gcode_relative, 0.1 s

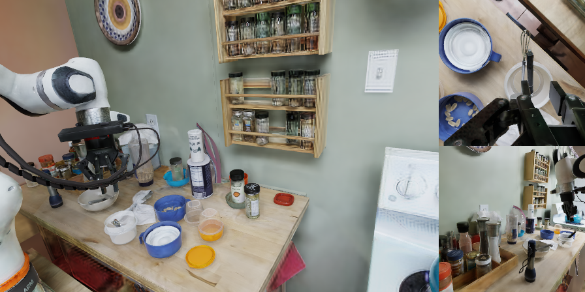R 283 16 180, -16 -19 -97, -68 74 -3, 25. Camera -72 -607 516, 77 53 -35, 54 -84 -8

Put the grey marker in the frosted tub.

G91 G1 X3.5 Y11.9 Z-3.6 A0.9 B-1.2 C-0.4 S24.7
